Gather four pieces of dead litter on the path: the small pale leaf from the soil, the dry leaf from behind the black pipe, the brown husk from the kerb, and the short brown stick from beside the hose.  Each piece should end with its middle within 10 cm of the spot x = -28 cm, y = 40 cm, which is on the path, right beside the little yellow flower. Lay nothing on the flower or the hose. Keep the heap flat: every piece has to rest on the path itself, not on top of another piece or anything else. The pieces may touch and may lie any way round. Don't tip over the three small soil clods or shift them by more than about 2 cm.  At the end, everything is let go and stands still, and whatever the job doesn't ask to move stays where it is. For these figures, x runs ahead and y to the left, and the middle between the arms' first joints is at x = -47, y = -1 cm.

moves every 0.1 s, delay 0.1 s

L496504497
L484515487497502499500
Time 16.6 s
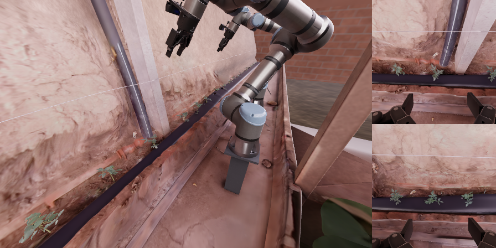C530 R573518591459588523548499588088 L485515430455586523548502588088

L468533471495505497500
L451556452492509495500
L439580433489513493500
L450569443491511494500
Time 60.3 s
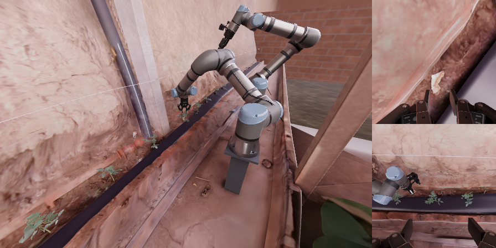C530 R573518591459588523548499588088 L499656577499600505599500512037

L498501501
hold
hold
hold
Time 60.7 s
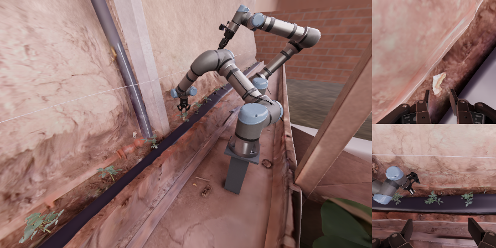C530 R573518591459588523548499588088 L498657577499600505599500513037

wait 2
L501505499502497501500
L501510499504494502500
L501514498506491503500
L502517498507490503500
L502516498506491503500
L502516498506491503500
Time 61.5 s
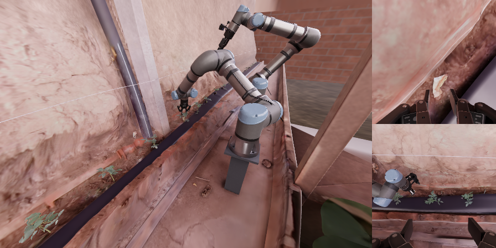C530 R573518591459588523548499588088 L498659577497599510598501519037

L502515498506492502500
L502514498505493502500
L502513498505493502500
L501512498504494502500
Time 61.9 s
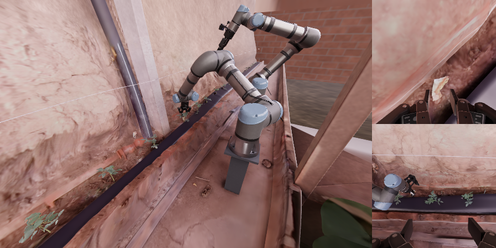C530 R573518591459588523548499588088 L498663577494599514597502526037

L501511498504494502500
L501510498504495502500
L501509498503495502500
L501509498503496502500
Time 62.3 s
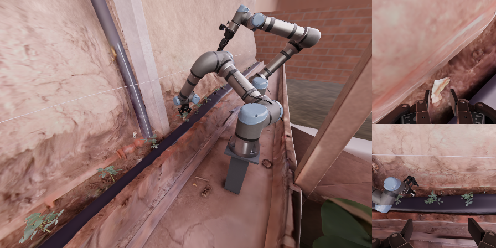C530 R573518591459588523548499588088 L498665577491598518595503531037

L501508498502496501500
L502507499502497501500
L502506499
L502506499
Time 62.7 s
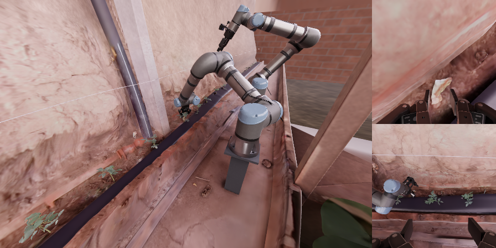C530 R573518591459588523548499588088 L498667577489597520594503534037

L501506499
L501506500
L501506500
L501505500
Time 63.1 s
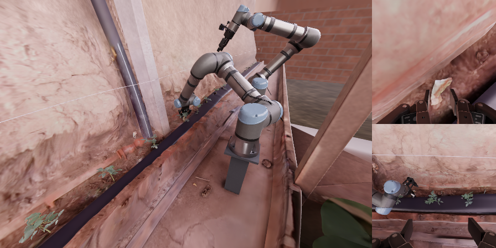C530 R573518591459588523548499588088 L498668577489597520594503535037

L500504501
L500504501
L500504501
L500504501
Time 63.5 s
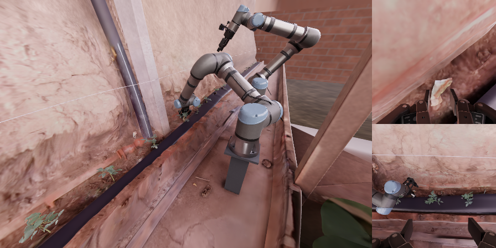C530 R573518591459588523548499588088 L498669577489597520594503535037

L500504501
L501504501
L501503500
L501502500
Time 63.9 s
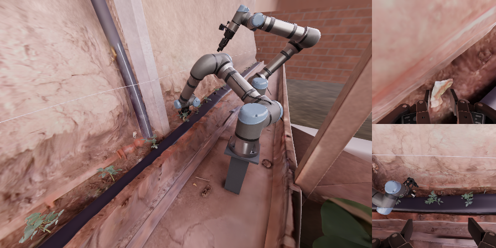C530 R573518591459588523548499588088 L498670577489597520594503535037

hold
hold
hold
L501500500499501500464
L500500500499501500464
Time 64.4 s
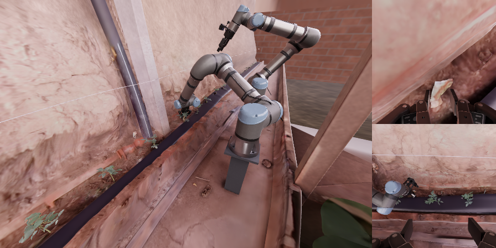C530 R573518591459588523548499588088 L498670577489597520594503535037

L500500500499500500464
hold
L500500500500500500476
L500500500500500500480
